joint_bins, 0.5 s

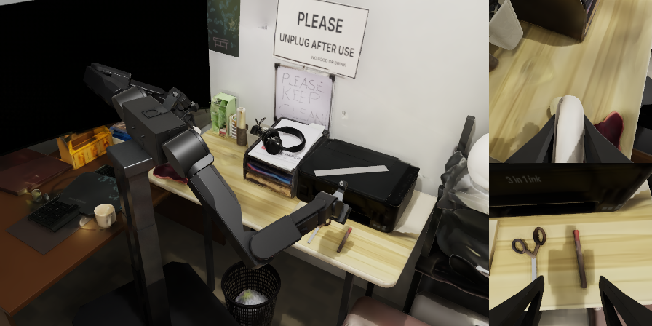R joints -15 53 9 -84 -53 16 53, 476 -438 158, 62 17 -77, 29 -96 2, 59. L joints 12 -86 -38 115 66 -18 -27, 324 321 205, 42 -48 -77, -76 -65 -1, 25. Camera -548 -1258 1255, 49 67 -56, 81 -59 0

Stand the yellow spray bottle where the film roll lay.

128 128 128 128 128 128 128 152 126 137 126 120 120 126 129 0
